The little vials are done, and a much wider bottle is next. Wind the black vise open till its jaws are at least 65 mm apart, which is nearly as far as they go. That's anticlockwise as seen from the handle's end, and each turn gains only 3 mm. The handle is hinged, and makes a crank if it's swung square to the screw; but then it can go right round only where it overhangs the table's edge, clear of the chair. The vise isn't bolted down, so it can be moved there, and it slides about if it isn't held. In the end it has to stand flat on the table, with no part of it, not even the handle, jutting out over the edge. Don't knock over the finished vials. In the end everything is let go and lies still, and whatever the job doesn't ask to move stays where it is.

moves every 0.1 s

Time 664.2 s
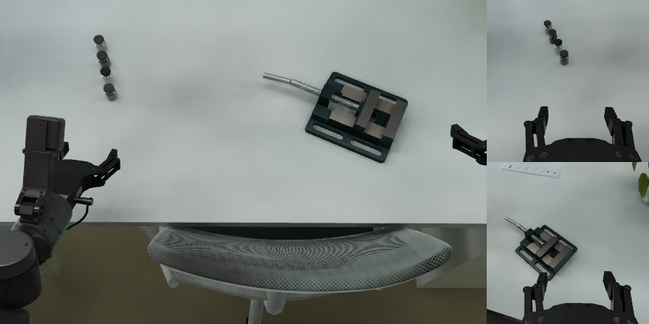C568 R581663332479557579597500526073e618654209 L439694334511556582599503486073e420689207

R497505503499503500500 L497502491502501499494
R495511506497506500500 L493503482504503498494
R489515509496508501493e499503517 L489507471504504498486
R488516511496510501493e500500520 L486508466505504498488
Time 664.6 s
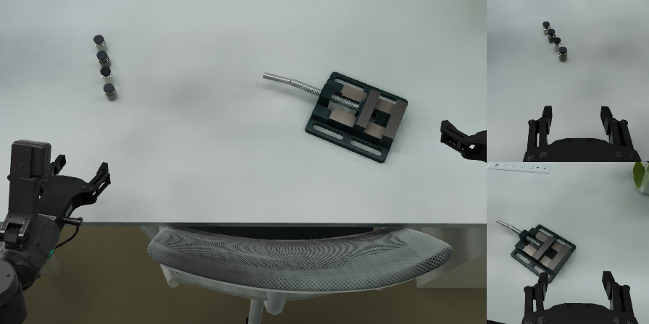C568 R579668335487561578599502515069e616657215 L437694327516549586598501481060e416685194

R491515508496508500495 L488509471504503499493
R489514509496508501493 L488509471504503499488
R490517511496510501494e495503523 L488507468505504498489
R489514509497507500500e501495518 L488509471503503499493
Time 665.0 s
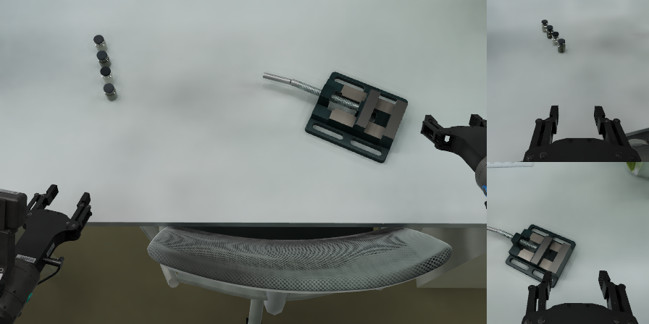C568 R575674338496564576600504503061e614659222 L433696316522542588597500476047e414677178

R493515508496507499494 L488509471503503499489
R491517510495510500494 L488507468505504497490
R490514509496508501500 L487510472503503498493
R489514510497508501494e493501521 L486511472504503498488
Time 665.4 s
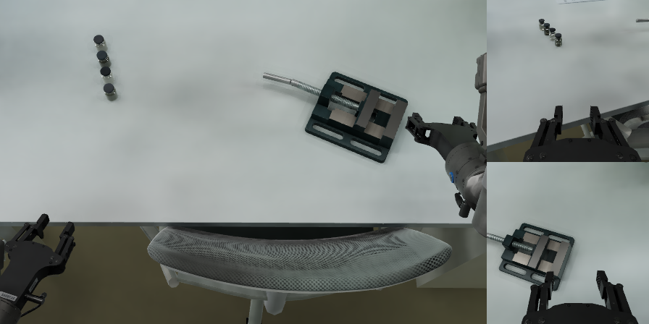C568 R572681342507569572599503488055e608663232 L429697304529533590595499469034e415666164

R491517511496510501495e491500524 L486509469506504497489
R491515508496507500500 L486512472503502498493
R490515509496508501494 L486512473505503498487
R491516510496510501494 L486512473508505497488e499490493
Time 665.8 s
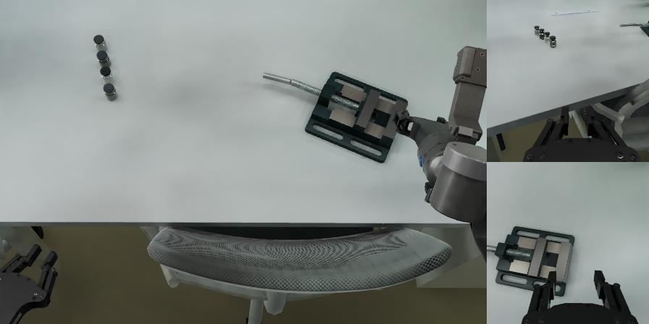C568 R569687346515574566597503474048e605662241 L425700293536523590593499463018e417660158

R491515509496508500500e516457529 L484515476506504497492e497493497
R498511508496506497495e514456527 L487513481505504498492
R498509507497505498495 L489511486505504498493
R498507506498505499500 L490509489504503498500
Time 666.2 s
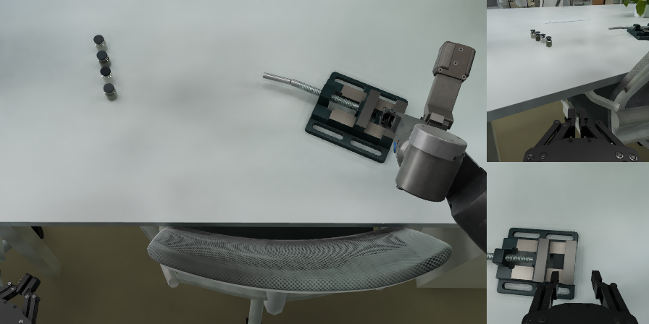C568 R566692349521577560594502465042e608649251 L420704285543514589590499457005e416660158

R498507504498505500500 L492506492503502499500
R498504504499503499500 L494504495503502499500
R499503503499502499500 L496503496503502499495
R498504503 L496504496502501499495
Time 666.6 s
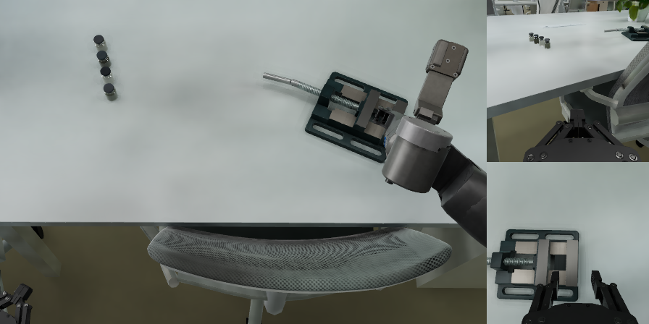C568 R565694350524578558592501461042e607644255 L418706282545509589589500454000e415661160

R499504503499502500500 L497504496502501499500
R498504503499503500500e497488510 L497503496502502499500
R498503503499503500500e497487510 L497503496502502499500
R499501502 L497502498
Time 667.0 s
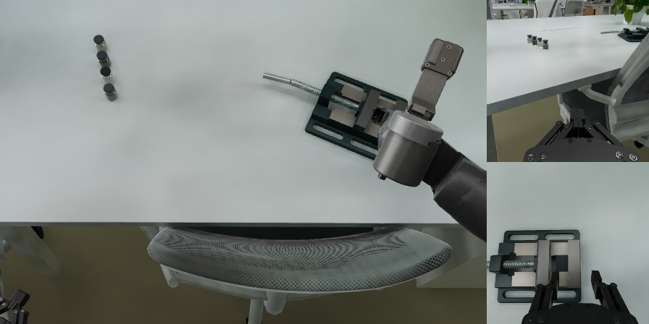C568 R564696351526579556591500458042e606641258 L417707280547507588588500452000e414662161

hold
hold
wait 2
R503507506
R506515511
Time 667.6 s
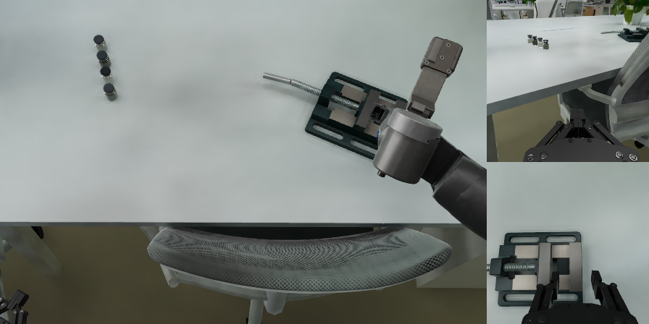C568 R565697353525579556591501458042e606640259 L417707281548506588588500452000e414662161

R506512507
R503512503e498495504
R502513504e498494505
R504513504
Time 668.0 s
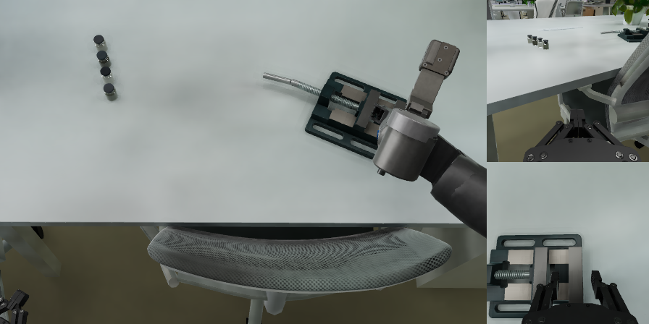C568 R566703355525579556591501458042e605640260 L417707281548506588588500452000e414662161

R503511504
R502509503
R502508501
R501507500e499494504
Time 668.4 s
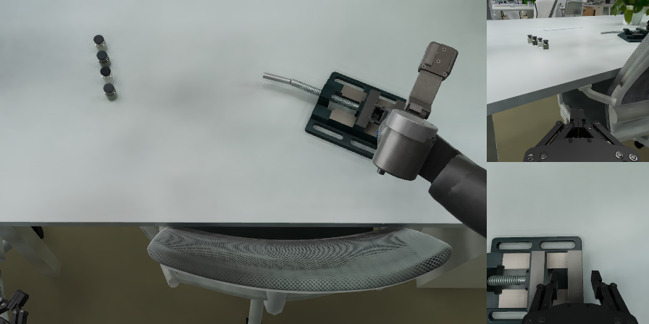C568 R567706356526579556591501458042e604640260 L417707281548506588588500452000e414662161

R500508500e499493504
R501506501
R501505500
R501503500
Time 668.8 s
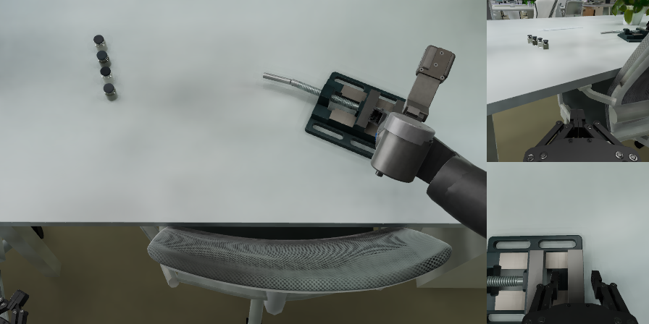C568 R567708356526579556591501458042e604639261 L417707281548506588588500452000e414662161

R500502500
hold
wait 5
R501500499500500500494
R500500500500500500494
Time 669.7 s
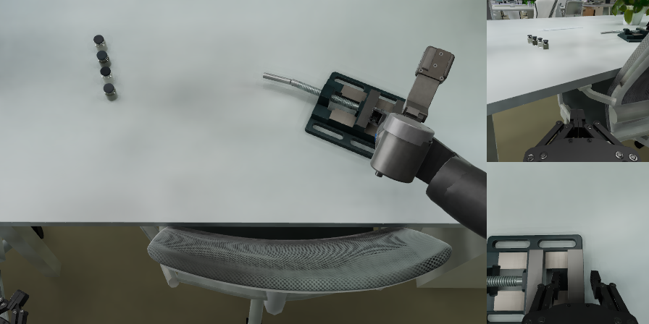C568 R567708356526579556591500458039e604639261 L417707281548506588588500452000e414662161

R500500500500500500488
R500500500500500500488
R500500500500500500488
R500500500500500500488
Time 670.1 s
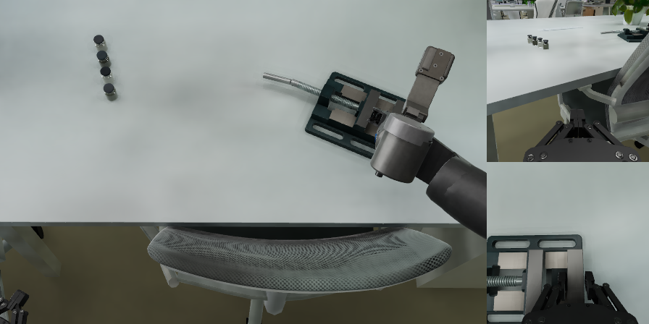C568 R567708356526579556591500458023e604639261 L417707281548506588588500452000e414662161

R500500500500500500488
R500500500500500500489
R500500500500500500494
R500500500500500500494
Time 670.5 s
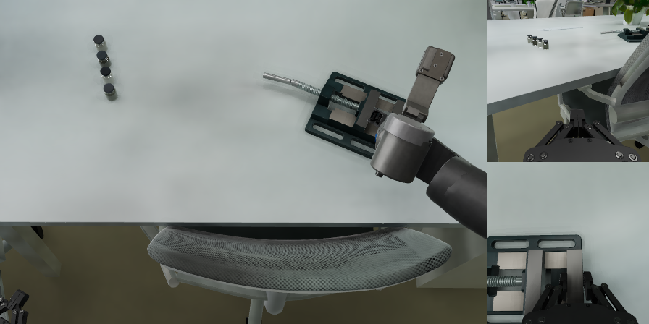C568 R567709356526579556591500458021e604639261 L417707281548506588588500452000e414662161

R493499503500497500494
R487498507500494500504
R476498512500490500500
R467498514500487501500
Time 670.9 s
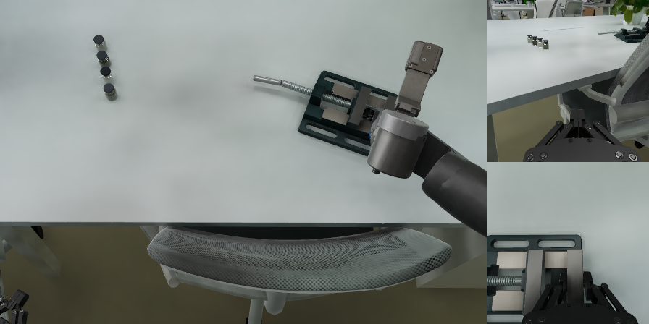C568 R562709359521579558594499466021e602639263 L417707281548506588588500452000e414662161

R462498514501486501500
R463498512501487501500
R464499510500487501500
R464499509500487501500
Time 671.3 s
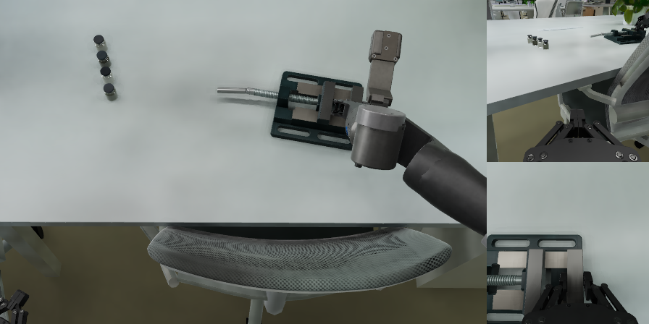C568 R550708363511579561598499482021e598639267 L417707281548506588588500452000e414662161

R463499508500487501500
R462498507500487501500
R462498505500488501500
R462499503500488500500
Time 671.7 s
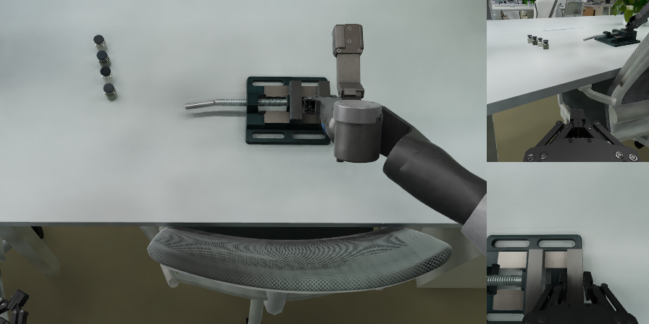C568 R535708366499579562600499502021e593638271 L417707281548506588588500452000e414662161

R462499502500488500500
R461499501500487501500
R462499500500487501500
R462499499500488501500e486506506
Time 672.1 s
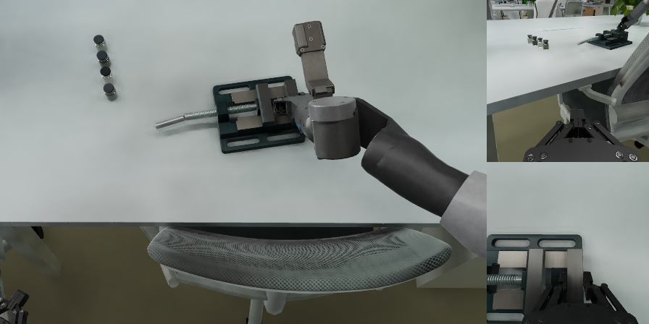C568 R521708367489579561598499519021e587638274 L417707281548506588588500452000e414662161

R462499498500488501500e485506506
R461499496499489502500
R461499495499488501500
R462499494500488500500
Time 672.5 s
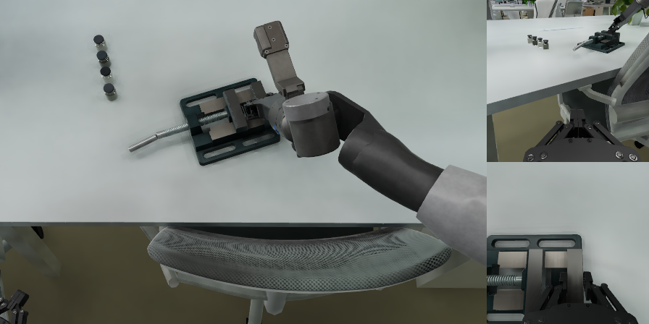C568 R506708365479579558594499535021e581639277 L417707281548506588588500452000e414662161

R463499493500488501500
R463499493500488501500
R463499491499488500500
R463499490499488500500e483504505
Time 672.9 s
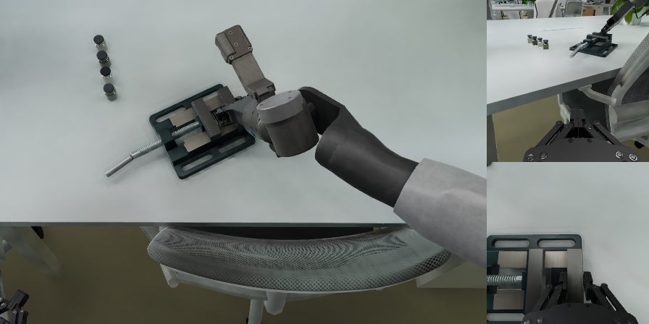C568 R493708363470579553586499550021e575638280 L417707281548506588588500452000e414662161

R463499489500488501500e484505504
R463499489500489502500
R464500487499488501500
R464500485499488500500
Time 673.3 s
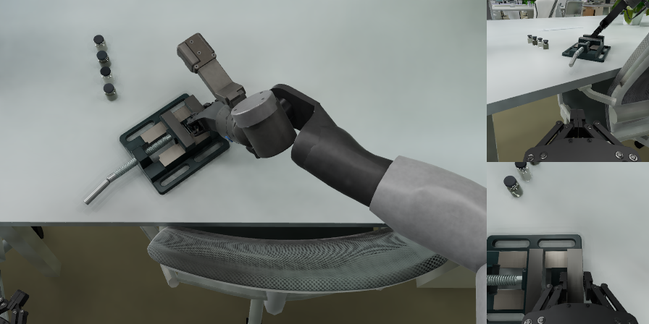C568 R479708359461579548577499564021e569638281 L417707281548506588588500452000e414662161

R466499485499488500500
R466499484499488500500
R467499483500488501500
R467500482500487501500
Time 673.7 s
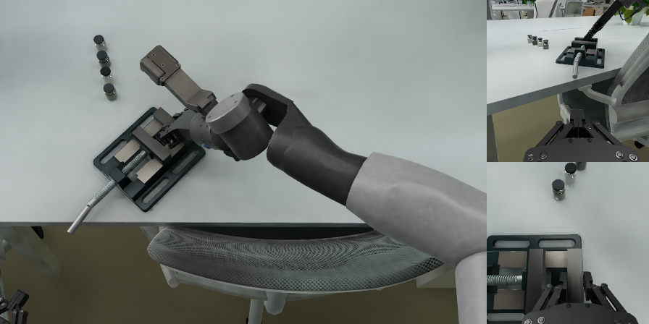C568 R467708353453579541565500576021e563637283 L417707281548506588588500452000e414662161

R469500481499488500500
R473500482499490500500e486502501
R480500485500492500500e491504500
R483500488499494501500
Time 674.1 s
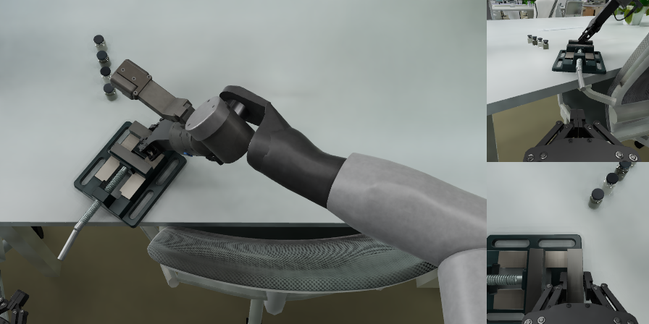C568 R458708347449579535555499583021e558637283 L417707281548506588588500452000e414662161

R485500488499494501500
R487500488499494501500
R489500490499495500500
R491500493500497500500
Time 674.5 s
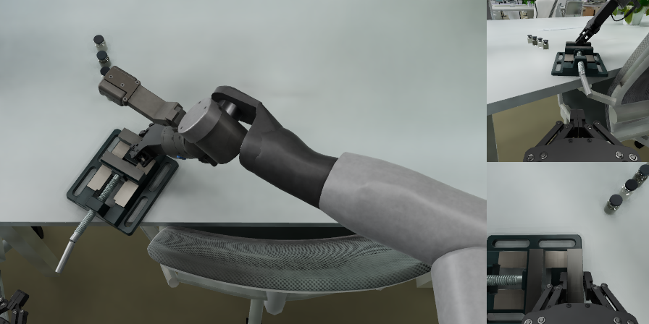C568 R454708344447579531550500587021e556636283 L417707281548506588588500452000e414662161

R492500493500497500500
R492500492499497500500
R491500491499496500500
R491500491499496501500
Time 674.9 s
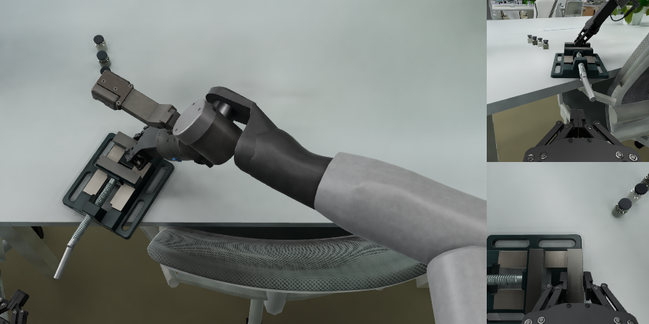C568 R452708343446579529547499589021e555636283 L417707281548506588588500452000e414662161

R494500493e499504499
R496500495
R496500496
R497500496
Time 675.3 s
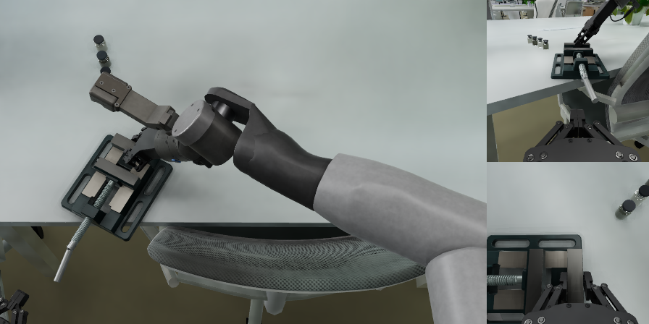C568 R452708342445579528546500589021e554636283 L417707281548506588588500452000e414662161

R497500496
R497500496
R497500496
R498500497
R499500498
hold
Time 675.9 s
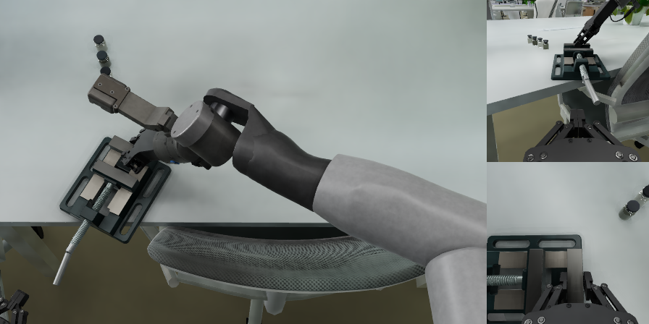C568 R451708341445579528545500589021e554636283 L417707281548506588588500452000e415662161

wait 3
L510499503501499500500
L519498506501498500500
L520497513
L515498519
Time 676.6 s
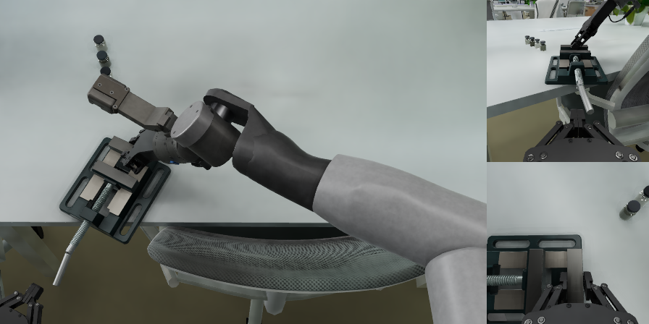C568 R451708341445579527545500589021e554636283 L423708284546506589589500454000e417663161

L512499516
L511500511
L511504505
L512506500
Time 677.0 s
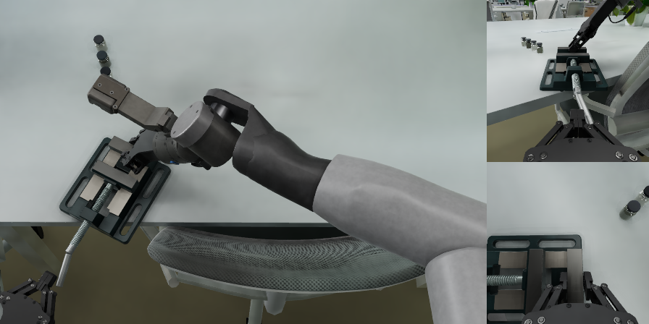C568 R451708341445579527545501589021e554636283 L427708288546506588589501454000e418666163

L513508499
L513509501
L513508504
L513507505
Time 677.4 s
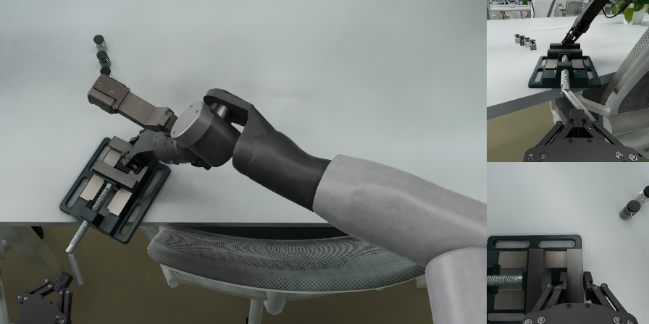C568 R451708341445579527545501589021e554636283 L432712289546506588589501454000e421668164

L512506506
L511505507
L503506504
L496509500
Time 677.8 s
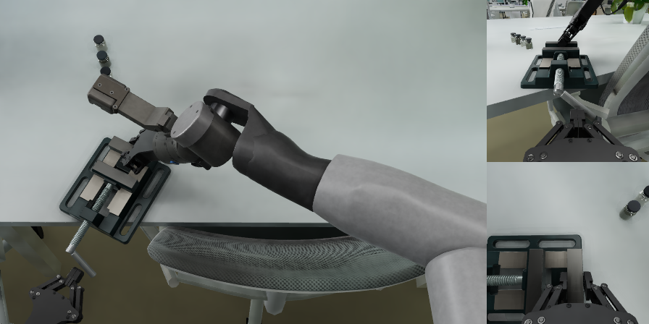C568 R451708341445579527545501589021e554636283 L435714290546505589589501454000e422670165

L495510499
L496509501
L497507502
L497507503
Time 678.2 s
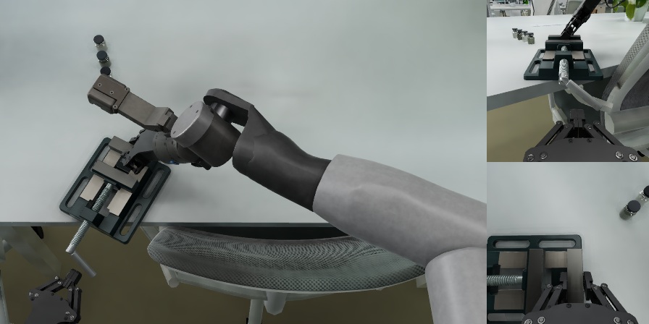C568 R451708341445579527545501589021e554636283 L433718291546506589589501454000e422672167

L498506502
L499505502
L499505503
L500503502
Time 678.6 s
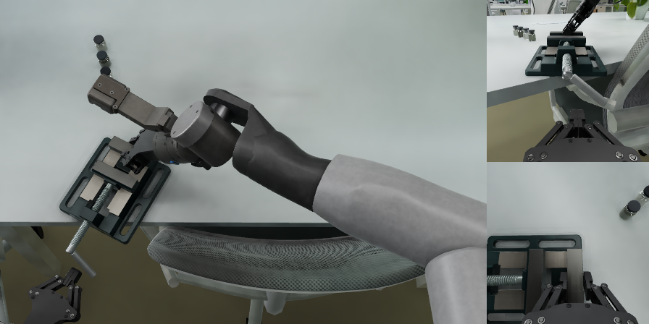C568 R451708341445579527545501589021e554636283 L432720292546505589589501454000e421673169

hold
hold
hold
L502501504
L504501509
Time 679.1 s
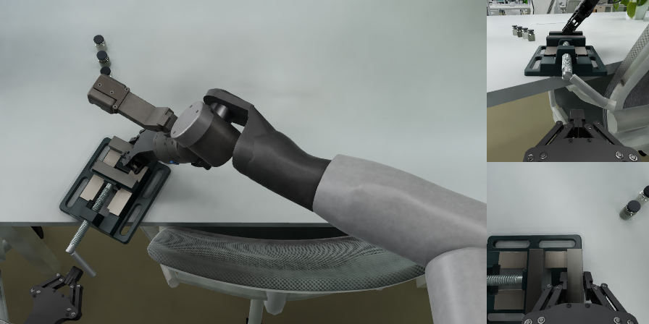C568 R451708341445579527545501589021e554636283 L433720293546506588589501454000e421674169

L508499510
L510497509
L513493504
L514491499
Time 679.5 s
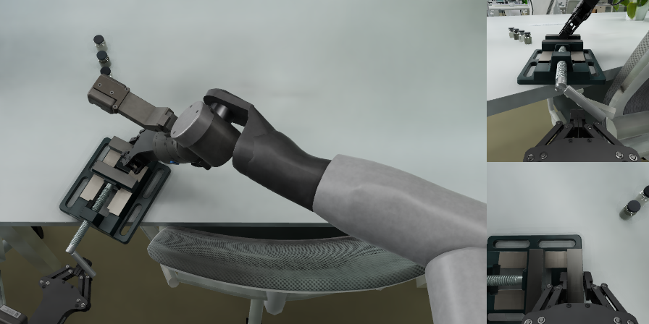C568 R451708341445579527545501589021e554636283 L436719296546506589589501454000e423675170

L515488494
L514484493
L512478494
L508475495
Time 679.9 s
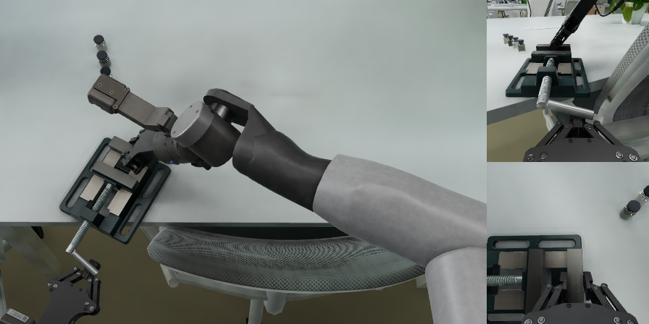C568 R451708341445579527545501589021e554636283 L442712293546506589589500454000e425671165

L501471498
L496469501
L486469507
L479471511
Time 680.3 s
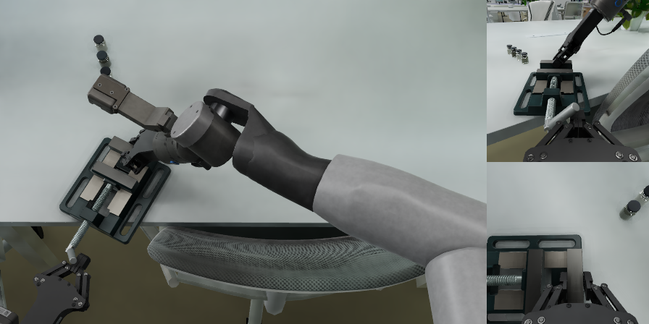C568 R451708341445579527545501589021e554636283 L439701294546506588589499454000e422668163

L472480514
L469488516
L467503517
L468513517
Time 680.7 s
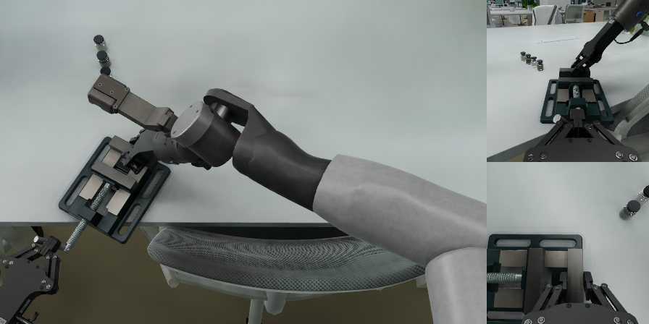C568 R451708341445579527545501589021e554636283 L428699300547505588588500453000e416670168

L474524513
L480530509
L492535503
L501537499
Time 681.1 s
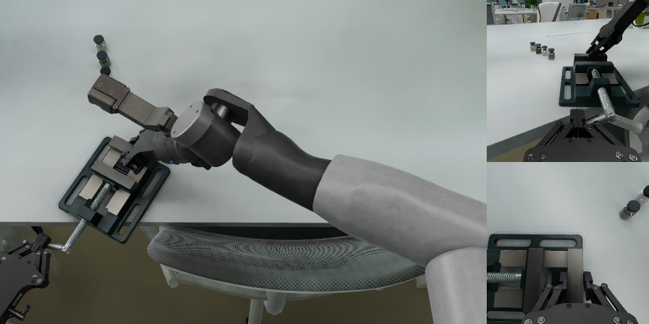C568 R451708341445579527545501589021e554636283 L422710303546504589589502454000e415675174

L514535492
L522531487
L528519484
L531510483
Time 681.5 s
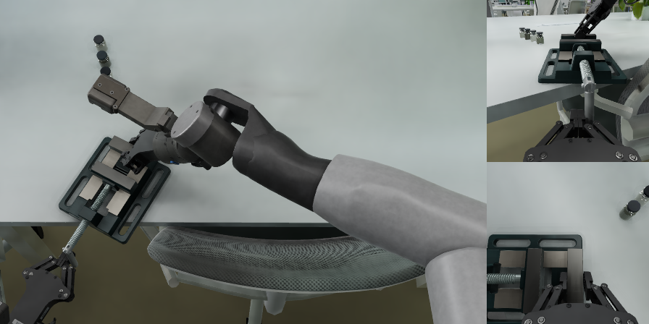C568 R451708341445579527545501589021e554636283 L429719299546505589589501454000e419677174

L532496482
L531486483
L524475486
L517468490
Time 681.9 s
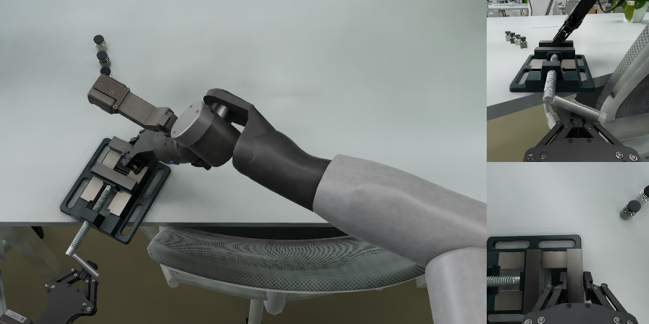C568 R451708341445579527545501589021e554636283 L440715293546506589589500454000e425673166

L506464496
L497463501
L485465507
L477470512
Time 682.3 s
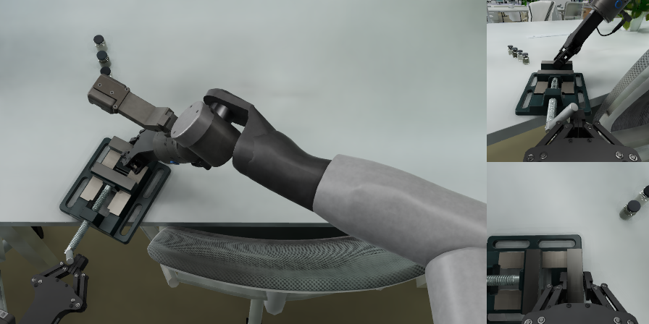C568 R451708341445579527545501589021e554636283 L438701294546506588589499454000e423668163

L471482515
L468490517
L468505516
L469515516
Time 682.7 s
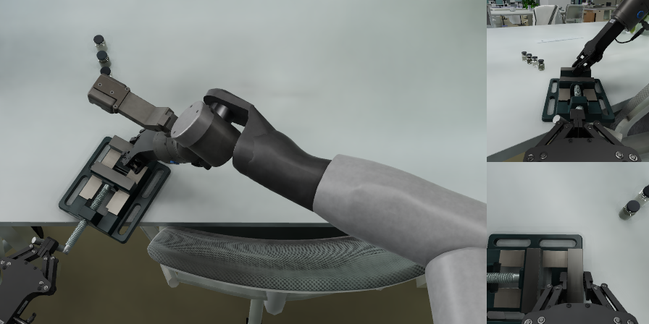C568 R451708341445579528545500589021e554636283 L427699300547505588588500453000e416670168

L475526512
L481531509
L494536502
L503537497
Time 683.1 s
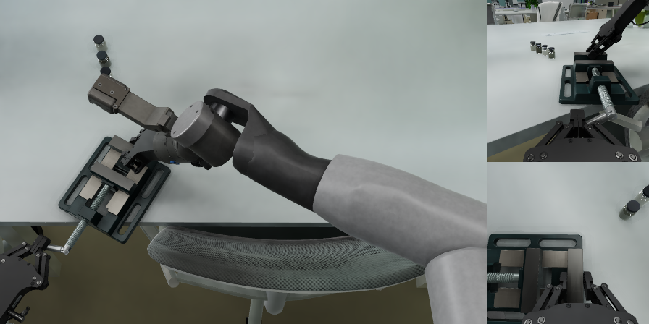C568 R451708341445579528545500589021e554636283 L422710302546504589589502454000e415675174

L515534491
L523529487
L529517484
L532508482
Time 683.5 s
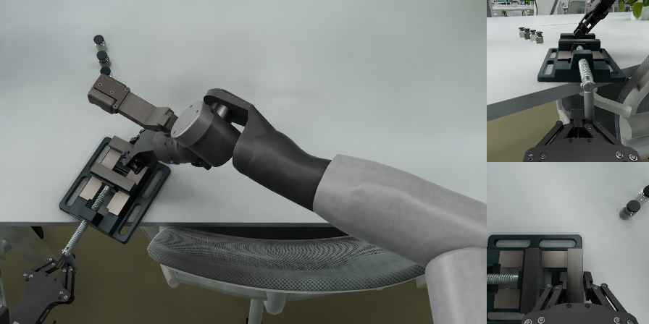C568 R451708341445579527545501589021e554636283 L431720298545505589589501454000e420676173

L532494482
L530484483
L523474487
L516468491
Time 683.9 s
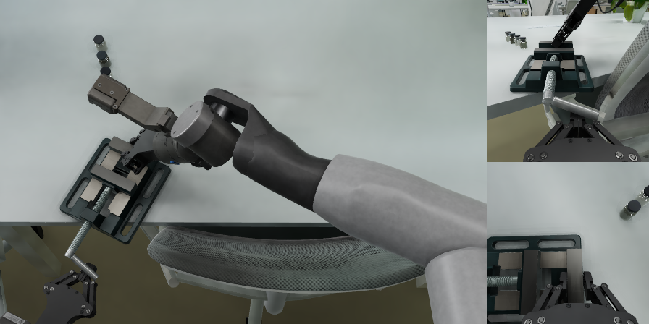C568 R451708341445579527545501589021e554636283 L441713292546506589589500454000e425671165

L504464497
L495463502
L484466508
L476471512
